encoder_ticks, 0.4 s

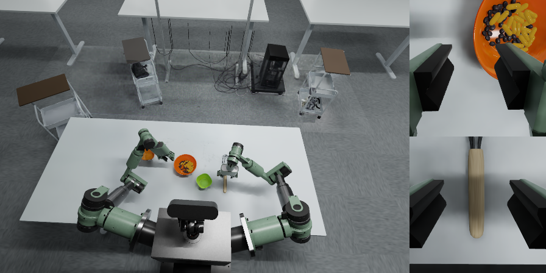R joints 151 -80 -123 -103 50 129 74, 375 -173 101, 18 -1 -98, -4 -100 1, 50. L joints 40 94 -77 -100 -39 125 -57, 458 205 134, 6 -29 -96, 0 -96 29, 34. Camera -187 -33 1391, 55 1 -83, 5 -100 2
3765,1134,651,874,2618,3513,2885,50,2506,3114,1172,915,1609,3475,1403,34

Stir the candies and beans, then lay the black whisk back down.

3761,1128,661,873,2608,3519,2877,51,2503,3113,1172,914,1610,3476,1403,36
